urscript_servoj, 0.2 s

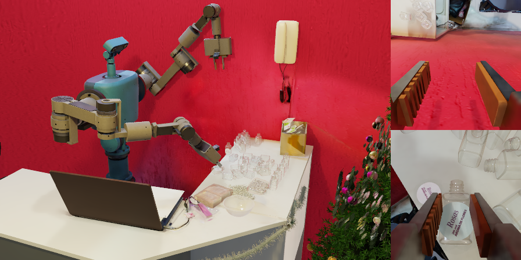R joints -4 75 -58 95 47 -12, 549 -69 50, 40 51 -76, 78 -62 0, 21. L joints -46 95 3 -91 131 86, 413 390 387, 10 2 -100, -99 -2 -10, 34. Camera 1028 -1679 821, -32 88 -34, 94 34 0
servoj([-0.0736, 1.3130, -1.0084, 1.6527, 0.8212, -0.2050]) # right
rq_move(176) # right
servoj([-0.8110, 1.6628, 0.0489, -1.5885, 2.2864, 1.4996]) # left
rq_move(127) # left

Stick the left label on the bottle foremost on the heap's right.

servoj([-0.0769, 1.3099, -1.0130, 1.6488, 0.8189, -0.2021]) # right
rq_move(109) # right
